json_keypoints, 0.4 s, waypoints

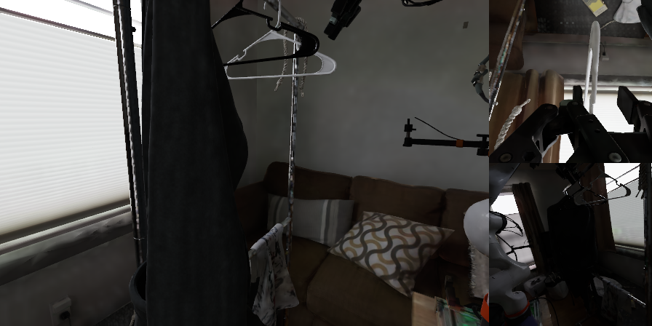R 420 -119 1070, 55 2 -83, -4 100 0, 38. Camera 192 588 838, 59 -79 -19, -80 -60 0
{"arm": {"points": [353.6, -121.8, 1169.7, 421.0, -148.2, 1069.7, 418.6, -90.0, 1069.6]}}

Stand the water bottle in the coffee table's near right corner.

{"arm": {"points": [305.9, -135.6, 1023.5, 360.0, -160.8, 915.5, 355.8, -103.2, 915.4]}}
